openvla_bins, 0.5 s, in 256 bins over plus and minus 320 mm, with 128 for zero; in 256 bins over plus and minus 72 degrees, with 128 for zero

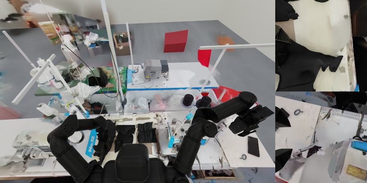R 643 254 755, 19 60 78, -34 -71 62, 42. L -268 495 1020, 1 82 58, -100 -5 8, 16. Camera 1123, -3 -66 -75

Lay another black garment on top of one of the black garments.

128 128 128 128 128 128 114 128 97 110 128 128 128 0
